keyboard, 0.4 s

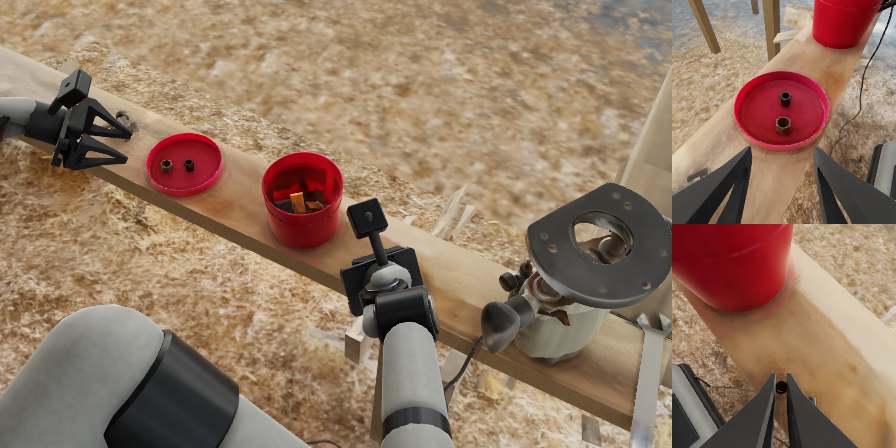R 41 899 560, -26 71 66, 93 0 37, 8. L -325 862 758, 88 47 2, 3 -1 -100, 47. Camera 921, 0 82 58, 100 0 0

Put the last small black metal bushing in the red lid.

R> a20 r61 w9 q2 j1 x8
